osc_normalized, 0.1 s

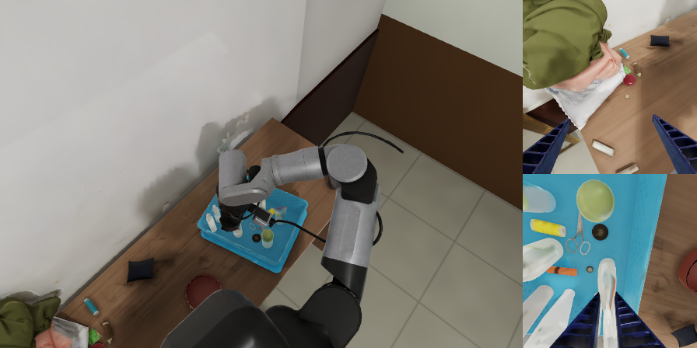R 362 -256 108, 0 0 -100, -40 91 0, 20. L 245 402 204, 73 -35 -59, -43 -90 0, 103. Camera 25 -61 1063, 37 -34 -87, -70 -71 -2

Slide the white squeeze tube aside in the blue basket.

[0.015, 0.013, 0.002, 0.000, -0.002, -0.109, 0.74, 0.000, 0.000, 0.000, 0.000, 0.000, 0.000, -1.00]
